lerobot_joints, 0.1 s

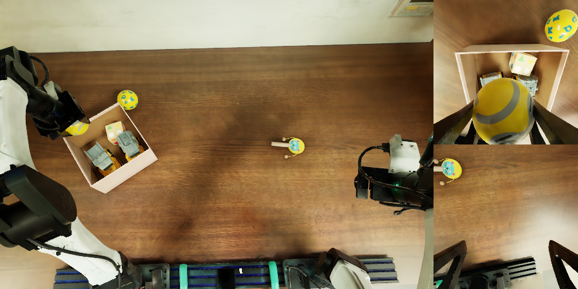R joints -29 62 62 -73 0 -20, 193 -353 196, 26 -14 -96, -15 -98 10, 95. L joints 22 115 110 -81 9 -13, 377 377 166, 10 -12 -99, 58 -80 15, 48. Camera 71 25 792, 36 -1 -93, -3 -100 0
{"right_j1.pos": -29.0, "right_j2.pos": 62.5, "right_j3.pos": 62.1, "right_j4.pos": -72.8, "right_j5.pos": -0.4, "right_j6.pos": -20.3, "right_grip.pos": 100, "left_j1.pos": 21.5, "left_j2.pos": 114.9, "left_j3.pos": 109.7, "left_j4.pos": -81.1, "left_j5.pos": 8.8, "left_j6.pos": -13.1, "left_grip.pos": 51}

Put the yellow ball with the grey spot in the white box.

{"right_j1.pos": -29.0, "right_j2.pos": 62.5, "right_j3.pos": 62.1, "right_j4.pos": -72.8, "right_j5.pos": -0.4, "right_j6.pos": -20.3, "right_grip.pos": 100, "left_j1.pos": 20.6, "left_j2.pos": 117.1, "left_j3.pos": 111.3, "left_j4.pos": -81.5, "left_j5.pos": 10.0, "left_j6.pos": -13.1, "left_grip.pos": 6}
